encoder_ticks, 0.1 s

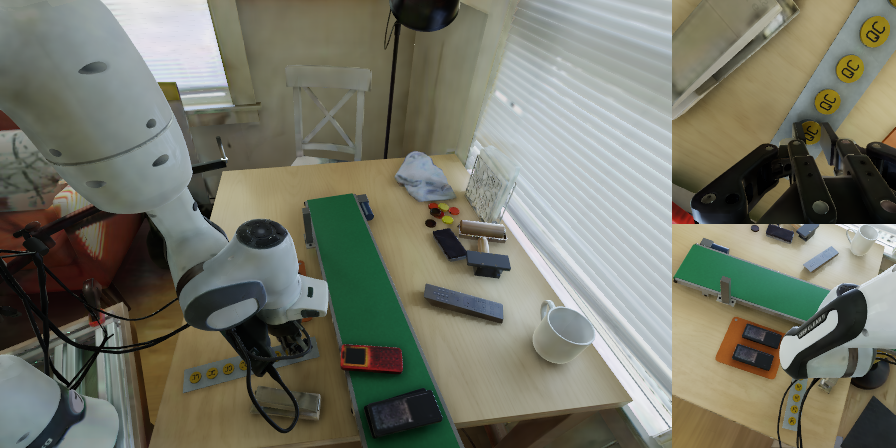R joints -1 19 -2 -156 -2 175 -14, 383 -20 17, 0 0 -100, -24 97 -1, 21. Camera 303 -359 679, 38 63 -68, 85 -53 -2
2031,2263,2026,271,2027,4040,1891,21

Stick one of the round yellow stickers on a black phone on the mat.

2040,2187,2035,263,2031,3968,1903,10
